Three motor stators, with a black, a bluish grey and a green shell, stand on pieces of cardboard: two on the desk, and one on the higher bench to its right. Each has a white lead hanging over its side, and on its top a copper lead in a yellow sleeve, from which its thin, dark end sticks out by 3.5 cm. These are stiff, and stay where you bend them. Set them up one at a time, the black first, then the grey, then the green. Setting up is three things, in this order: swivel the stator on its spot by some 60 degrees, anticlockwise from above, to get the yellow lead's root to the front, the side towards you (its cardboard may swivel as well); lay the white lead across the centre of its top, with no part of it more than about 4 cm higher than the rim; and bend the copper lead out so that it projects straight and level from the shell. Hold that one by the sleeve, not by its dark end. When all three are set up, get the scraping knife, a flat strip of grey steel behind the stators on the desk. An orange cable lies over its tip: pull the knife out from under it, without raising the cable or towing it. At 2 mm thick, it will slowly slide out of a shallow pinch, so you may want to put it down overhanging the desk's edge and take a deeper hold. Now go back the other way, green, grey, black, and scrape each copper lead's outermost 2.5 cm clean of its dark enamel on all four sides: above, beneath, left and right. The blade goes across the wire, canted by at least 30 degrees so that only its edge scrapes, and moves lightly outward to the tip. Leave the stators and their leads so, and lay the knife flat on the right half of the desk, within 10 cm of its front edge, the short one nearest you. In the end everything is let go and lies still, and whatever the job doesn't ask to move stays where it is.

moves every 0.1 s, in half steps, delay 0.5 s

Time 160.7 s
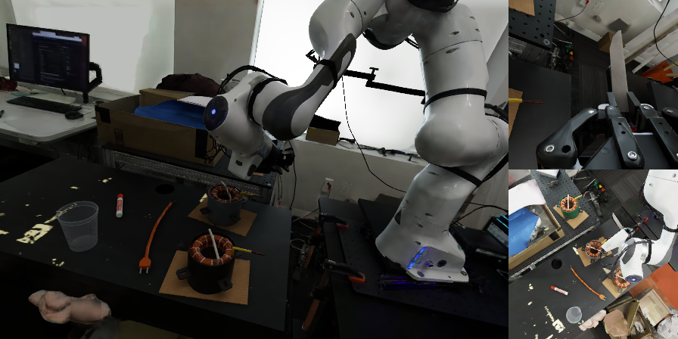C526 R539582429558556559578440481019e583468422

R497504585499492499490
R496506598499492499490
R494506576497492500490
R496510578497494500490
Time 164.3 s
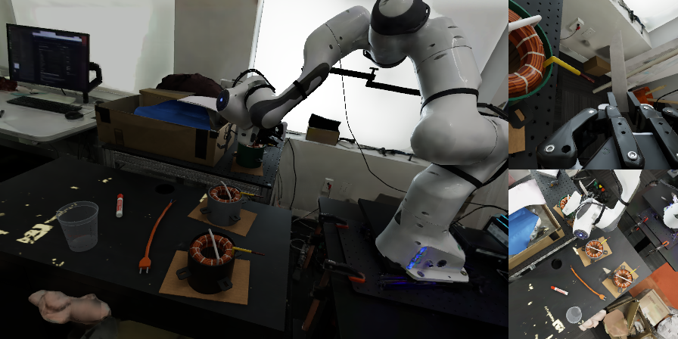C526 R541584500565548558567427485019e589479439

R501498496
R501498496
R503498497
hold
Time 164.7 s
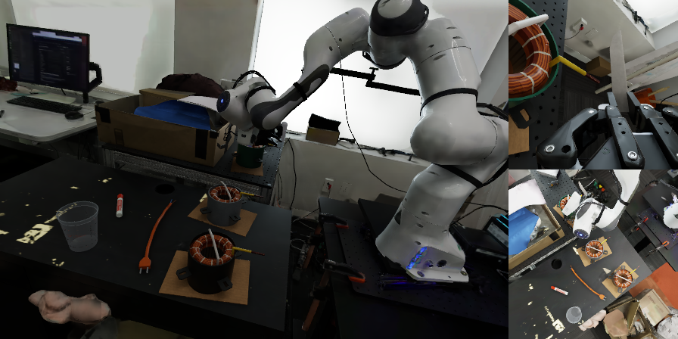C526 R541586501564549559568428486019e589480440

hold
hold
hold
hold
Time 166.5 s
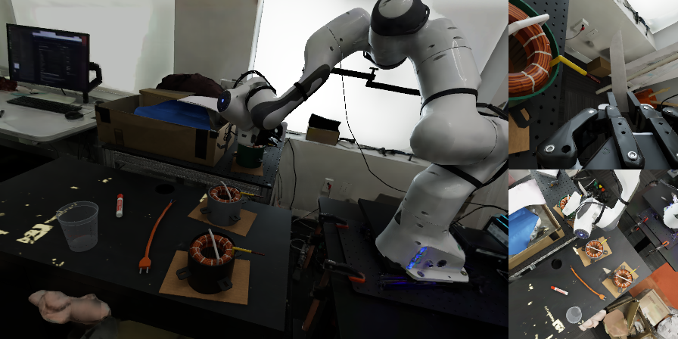C526 R541586501564549559568428487019e589480440

R497534506
R503528503
R508526500
R513526499
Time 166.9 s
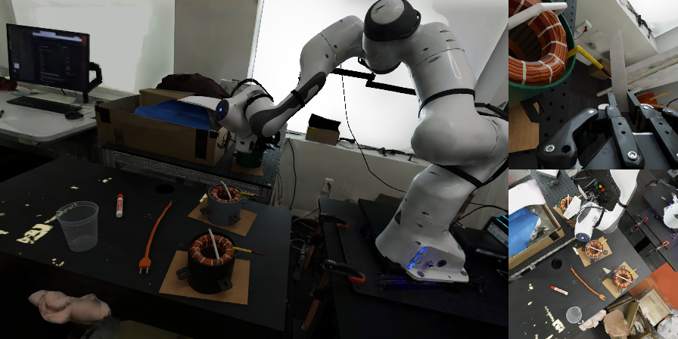C526 R540592500563549561568427488019e587483442

R520528497
R524528496
R527526496
R527524496
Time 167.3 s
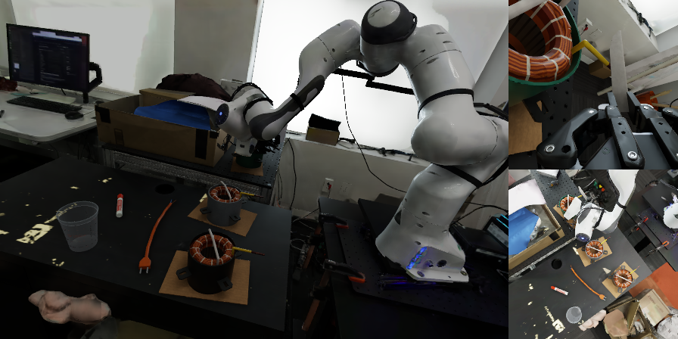C526 R540595500563549560567427488019e587485443

R527522496
R530520493
R533520493
R531524494
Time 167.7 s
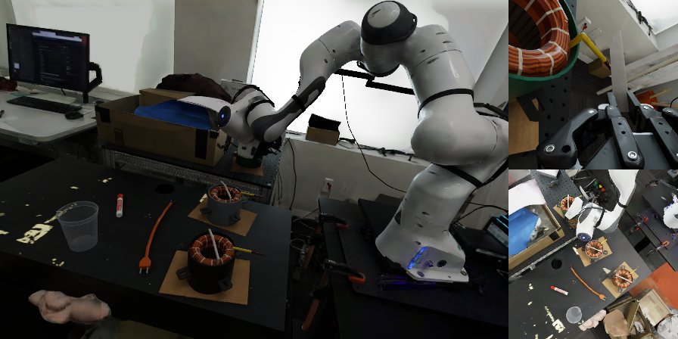C526 R543596500564548560567427487019e587485443

R524530496
R513530499
R503532500
R486526503
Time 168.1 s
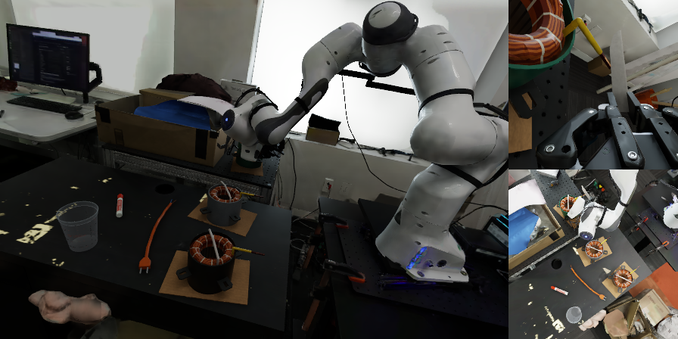C526 R547599499564549559567427487019e589485444

R472522506
R450512510
R432506514
R424502517
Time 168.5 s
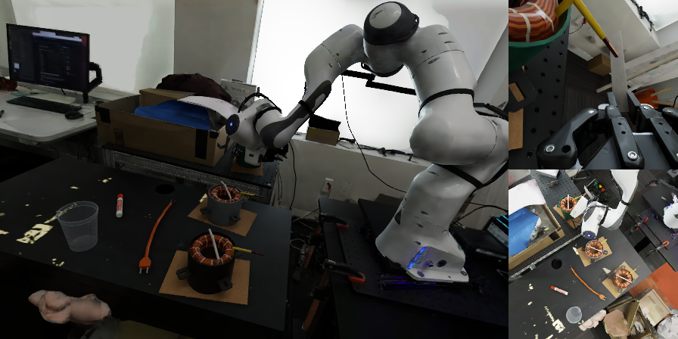C526 R550602499564549559567427488019e590485445

R422500518
R438500514499504496490
R452500511497506494490
R473498507497506494490
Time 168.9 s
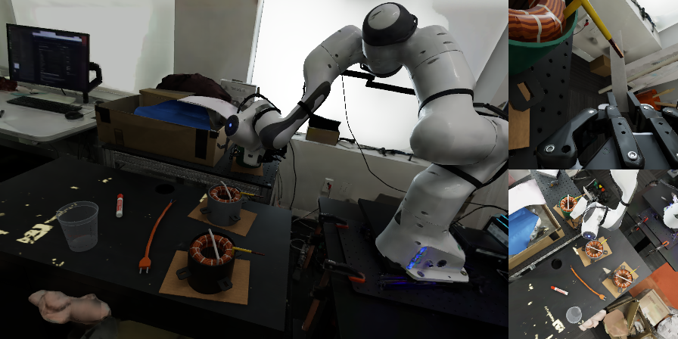C526 R547602499563549560568428488019e589486445

R487492504497508494490
R497488500497508494490
R503482497497508494490
R507482493497508494490
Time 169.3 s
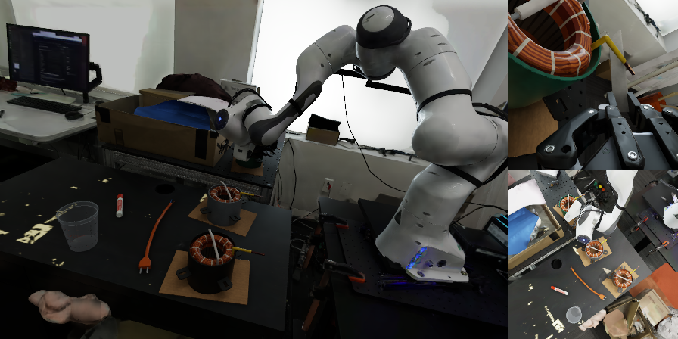C526 R537600501560550562570430488019e585488444

R511480492497506494490
R521482490497506494490
R528484489496506493490
R537484486496506493490
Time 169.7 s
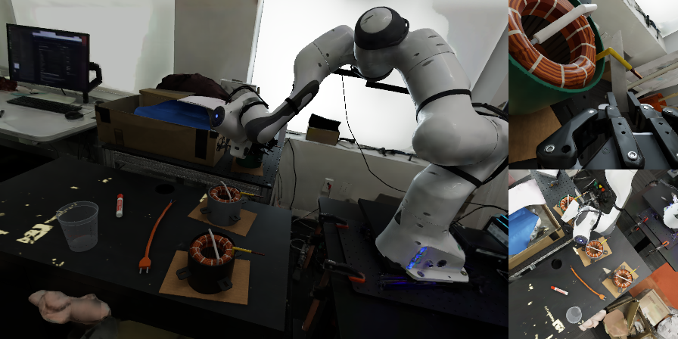C526 R535598502560550562570430488019e584489444

R540486483497506494490
R541486482496506496490
R540486480497506497490
R538488482497506497490
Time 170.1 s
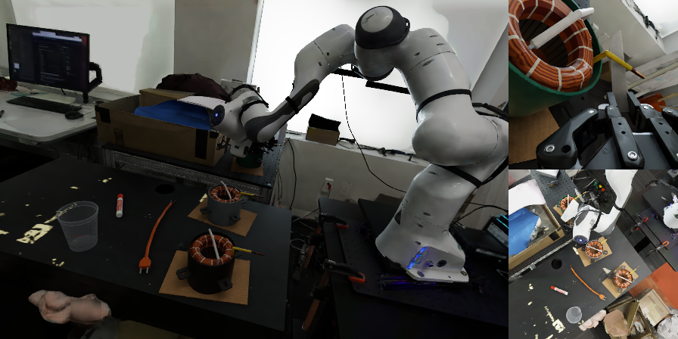C526 R535597503560550562570430488019e584488443

R537490480497506497490
R540494480497506500490
R540498480497506500490
R544500479499506501490
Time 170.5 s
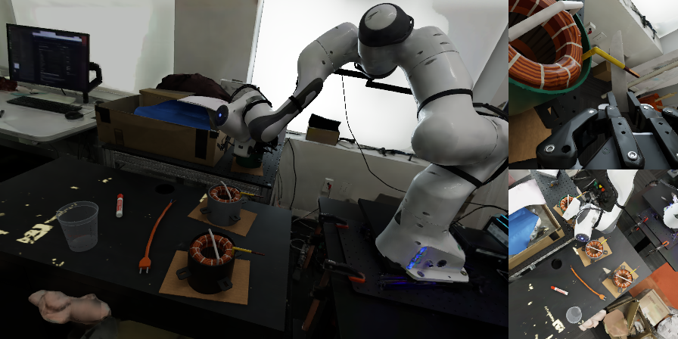C526 R539596502561549562569429488019e586486443

R547502479499506501490
R542496483497506503490
R537488489497506503490
R533470501499506504490
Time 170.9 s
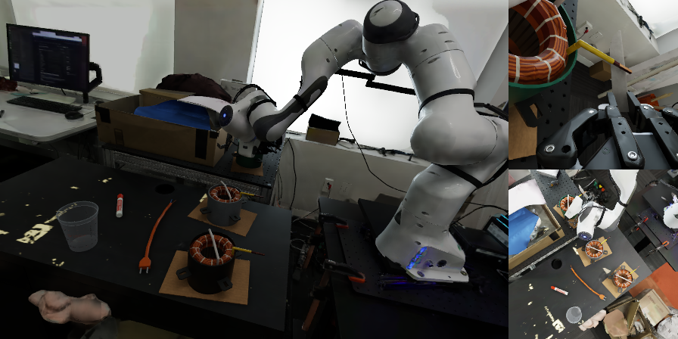C526 R543595502562548562568427488019e588484443

R528456511499506504490
R524452513497506503490
R520454511496504501490
R514470503513516518490
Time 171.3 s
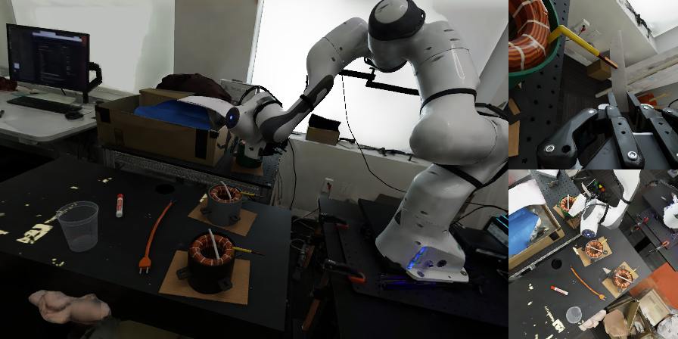C526 R549595501563548562567427488019e591481442

R508486494528530534490
R504496487555550558490
R503504486573564576490
R503506486586574589490
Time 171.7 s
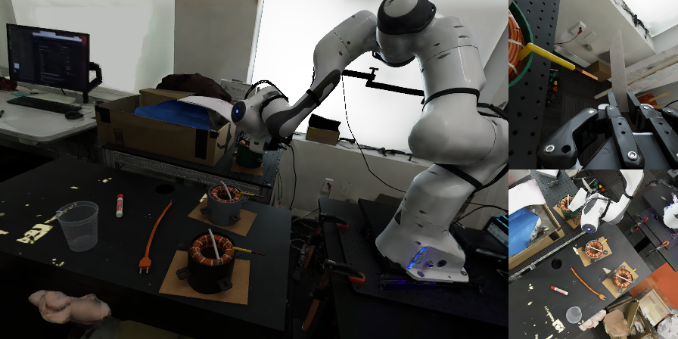C526 R552589504563547562568428486019e595477441

R503504486589576592490
R503502489566558569490
R504500490569560569490
R503500492578566578490
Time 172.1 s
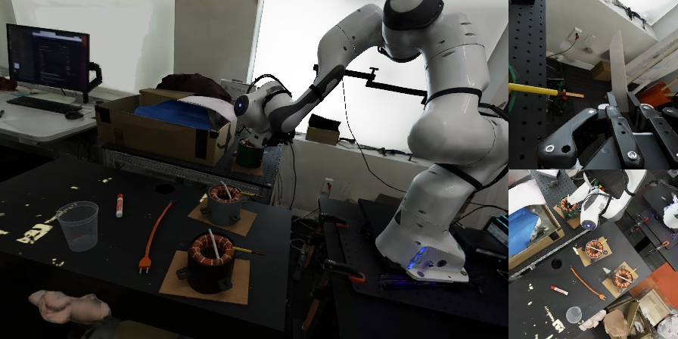C526 R553586506563547562576446465019e597474439

R503502492589576589490
R503502492590576591490
R501500490568560568490
R501500490569560569490
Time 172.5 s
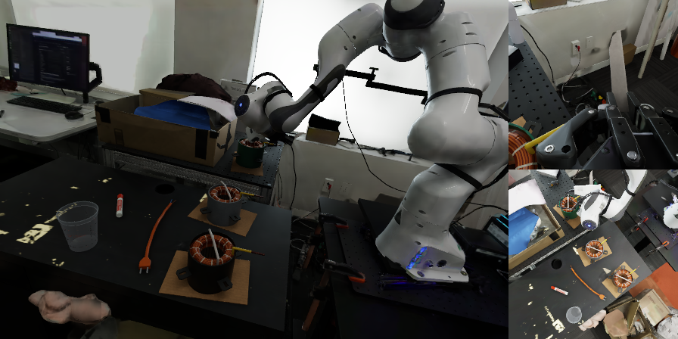C526 R553586505562548562571500429019e597474439

R500500489579566576490
R500500489589574586490
R500500489592576589490
R501500490568558568490
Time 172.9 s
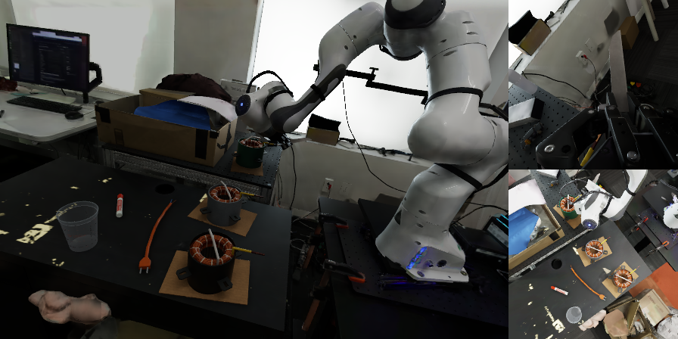C526 R554587505562548562534554423019e597473438

R501498490571560571490
R503498492578566578490
R501498490589574586490
R501500490590576588490
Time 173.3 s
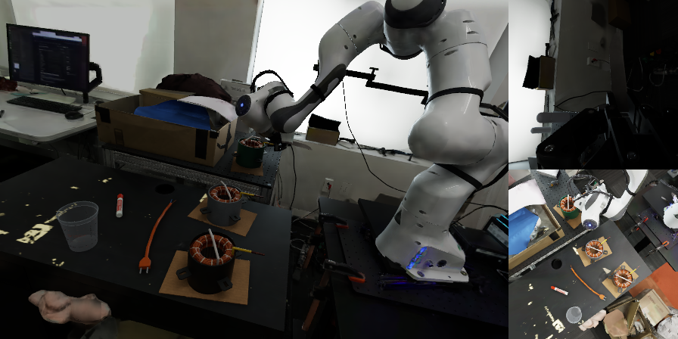C526 R553587505563548561486585449019e596473437

R500500489568558568490
R500500489569560569490
R501500490576566576490
R501500490575566575490
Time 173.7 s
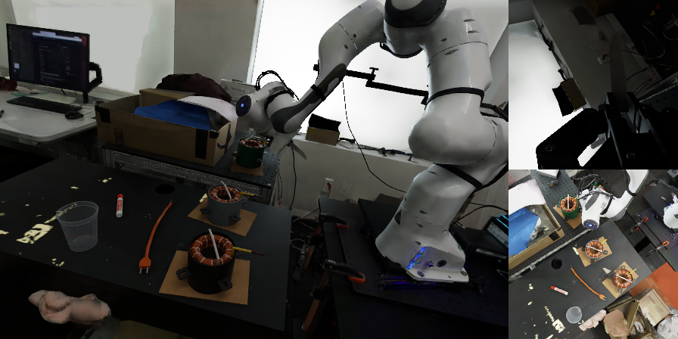C526 R553586505563548561443582494019e595472436

R501502490569560569490
R500502489545542545490
R499502490524526527490
R499502490510516513490
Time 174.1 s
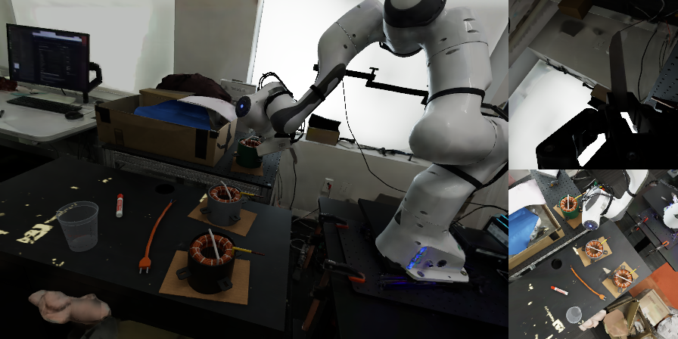C526 R553586505563548561422547542019e595472436

R500500492503510506490
R500500492500508503490
R500502492499506501490
R497500494
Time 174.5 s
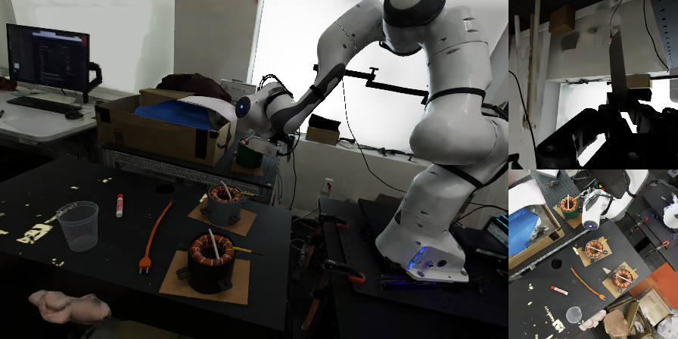C526 R554586505563548561428505569019e594471435

R496500496
hold
hold
R500502503
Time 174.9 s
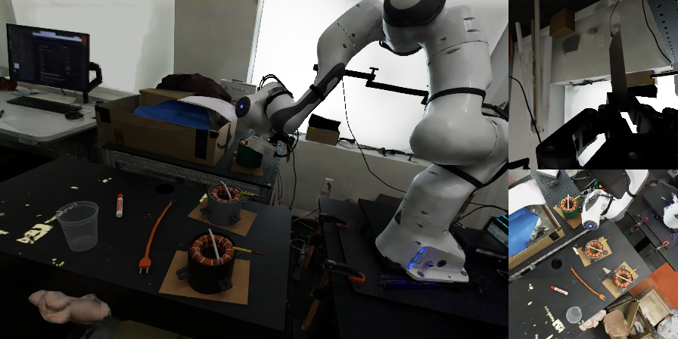C526 R554586505563548561431500572019e594471435

R500504503
hold
hold
hold
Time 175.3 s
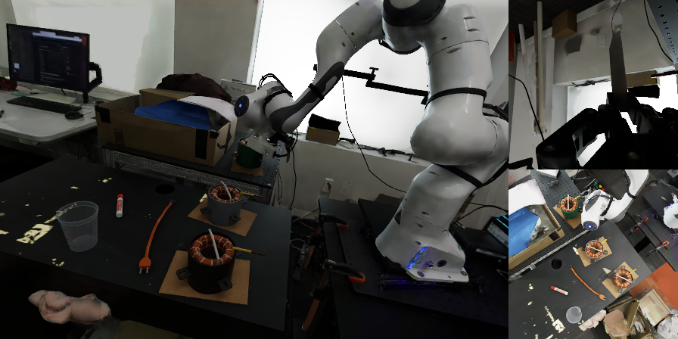C526 R554586504564549560432500573019e593471434

R497496500492510508490
R494490500484518518490
R490482501479526527490
R490472504476530530490
R483470508477526528490
R475474511479522524490
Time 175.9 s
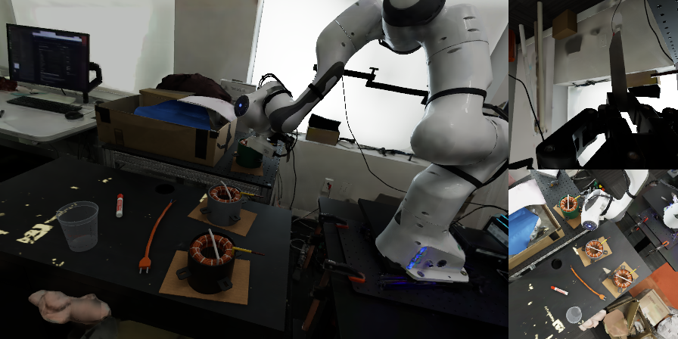C526 R554586504564549559432500574019e593471434

R459484516486514514490
R448494518490506507490
R442506518494502503490
R442512518
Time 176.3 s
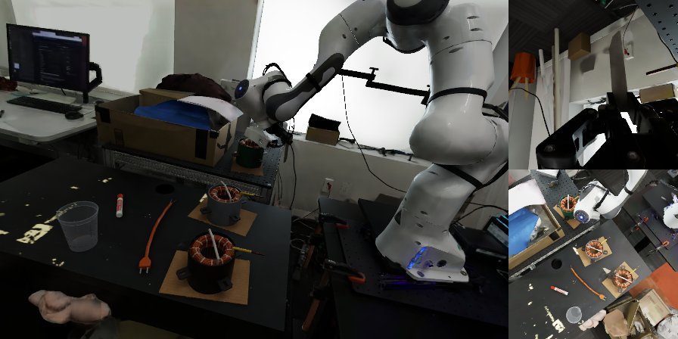C526 R552585504564562545443499582019e595470434

R459514518496502496490
R476510524496502493490
R494508531496502493490
R506504537499502493490
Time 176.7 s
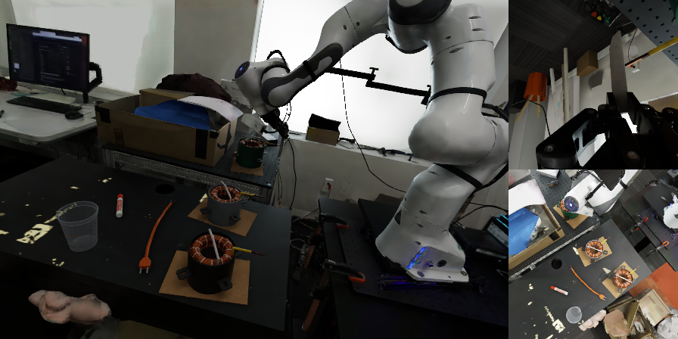C526 R546580507560570538449498586019e596470435

R511502534499502493490
R514500528499500493490
R521500521500500492490
R527498516501500493490
